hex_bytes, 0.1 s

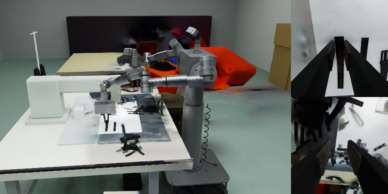R -88 668 2092, 0 100 0, -97 1 -25, 30. L -287 811 1719, -1 97 25, 100 -1 8, 16. Camera 839, 0 34 94, 100 0 0

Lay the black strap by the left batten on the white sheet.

8008008008008008009E980C7F7801800800800D2B
